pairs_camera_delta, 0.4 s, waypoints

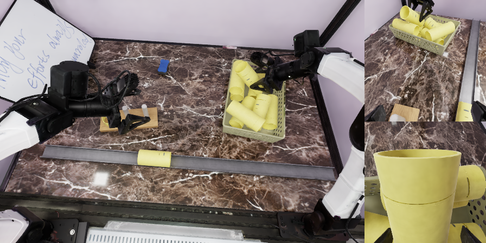R 269 -156 774, -63 6 78, 36 -86 35, 70. L -115 -45 588, 83 -4 56, 34 84 -43, 90. Camera 724, 2 -46 -89

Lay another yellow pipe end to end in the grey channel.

R: position x=+0 y=+7 z=+10 rotation rx=-1.1 ry=+2.2 rz=+0.0 grip=+1 | L: position x=+0 y=+0 z=+0 grip=+1
